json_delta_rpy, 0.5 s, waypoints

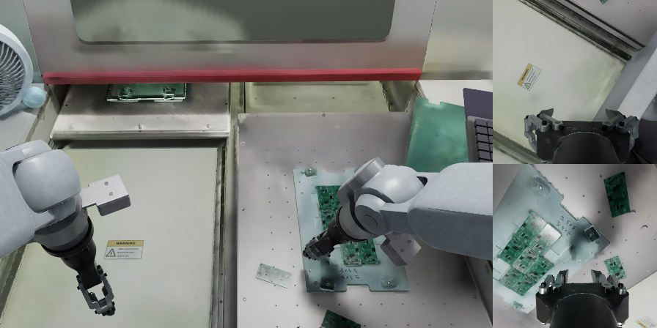R 531 -92 105, 26 24 -93, -68 73 0, 45. L 415 288 179, 0 0 -100, -87 -50 0, 100. Camera 115 50 857, 65 -1 -76, -2 -100 0

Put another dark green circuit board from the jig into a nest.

{"right": {"position": {"x": -41.1, "y": 77.8, "z": -12.1}, "rotation": {"roll": 3.1, "pitch": -2.8, "yaw": 26.4}}, "left": {"position": {"x": 0.0, "y": -0.1, "z": -0.1}, "grip": 1.00}}
